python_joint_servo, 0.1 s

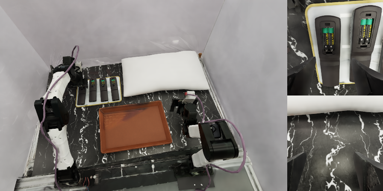R joints 1 90 18 52 3 6, 372 -302 50, 94 -4 -33, -6 -100 -7, 89. L joints 1 137 124 -52 -1 0, 538 319 65, 43 2 -90, 2 -100 -1, 66. Camera -83 -50 917, 52 -3 -85, -8 -100 -1
right.servo_j([0.020, 1.563, 0.313, 0.915, 0.060, 0.100])
right.gripper.move(0.089)
left.servo_j([0.018, 2.384, 2.168, -0.911, -0.012, 0.000])
left.gripper.move(0.066)

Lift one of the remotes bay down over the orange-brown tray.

left.servo_j([0.036, 2.380, 2.078, -0.805, -0.006, -0.004])
left.gripper.move(0.065)
